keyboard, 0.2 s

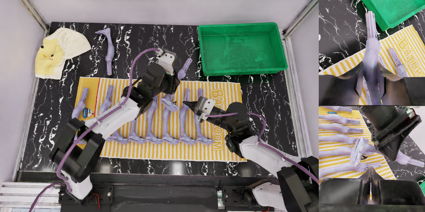R 104 775 262, -86 14 48, 43 -29 85, 0. L 68 803 366, 60 48 65, 80 -30 -52, 26. Camera 911, 1 95 31, 100 -1 0

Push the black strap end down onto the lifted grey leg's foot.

L> x26
